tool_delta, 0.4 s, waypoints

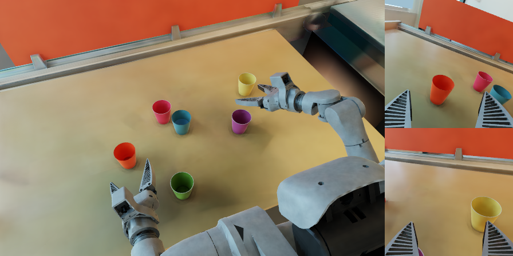R 224 776 748, -54 53 65, 77 1 63, 119. L -190 733 371, -32 37 87, 84 -31 44, 119. Camera 903, 0 80 60, 100 0 0

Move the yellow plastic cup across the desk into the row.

R524598548499501499501 L500500500500500500499
